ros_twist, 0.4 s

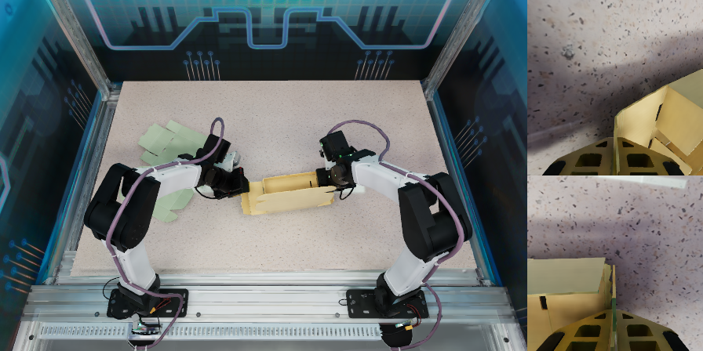R 335 -182 34, 33 6 -94, 15 -99 -1, 0. L 313 65 33, 14 -57 -81, 2 -82 57, 1. Camera -167 7 946, 50 0 -86, 0 -100 0

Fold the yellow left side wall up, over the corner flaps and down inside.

right_twist: {linear: {x: 0.000, y: 0.003, z: 0.000}, angular: {x: -0.01, y: 0.01, z: 0.01}}
right_gripper: {position: 0.000}
left_twist: {linear: {x: -0.004, y: -0.002, z: -0.006}, angular: {x: 0.11, y: 0.04, z: -0.02}}
left_gripper: {position: 0.000}
